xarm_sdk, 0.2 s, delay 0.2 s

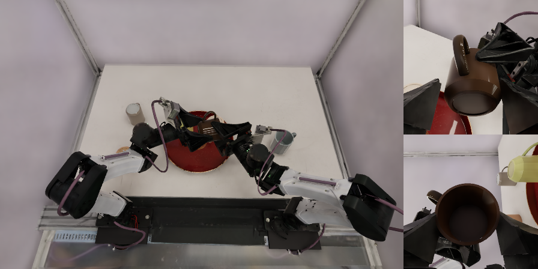R 247 -22 233, 86 51 -3, -2 -2 -100, 77. L 249 15 245, 31 -93 18, -92 -26 29, 87. Camera -181 16 939, 50 1 -86, 2 -100 0
right.set_servo_cartesian([247.0, -21.9, 233.1, -91.4, -0.3, -59.5])
right.set_gripper_position(759)
left.set_servo_cartesian([248.8, 14.8, 244.7, 58.3, -70.4, 48.7])
left.set_gripper_position(850)

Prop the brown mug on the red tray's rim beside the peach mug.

right.set_servo_cartesian([247.5, -22.6, 231.9, -91.7, -0.6, -59.7])
right.set_gripper_position(487)
left.set_servo_cartesian([243.7, 14.1, 242.3, 57.6, -71.4, 48.3])
left.set_gripper_position(484)
